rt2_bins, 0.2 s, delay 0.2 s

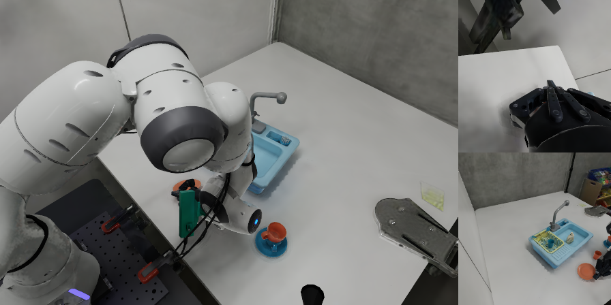R 369 98 42, -15 89 -43, 47 44 76, 2. Camera 98 -436 878, 47 48 -74, 72 -69 1

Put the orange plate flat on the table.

0 128 128 128 128 128 128 255
